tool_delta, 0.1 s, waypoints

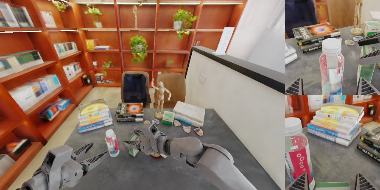R -62 519 361, -70 50 51, 59 0 81, 74. L -203 478 269, 36 50 79, 91 0 -42, 85. Base. Camera 649, 0 55 84, 100 0 0

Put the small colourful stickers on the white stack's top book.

R503505480499501501501 L500500500500501500501 B500500500
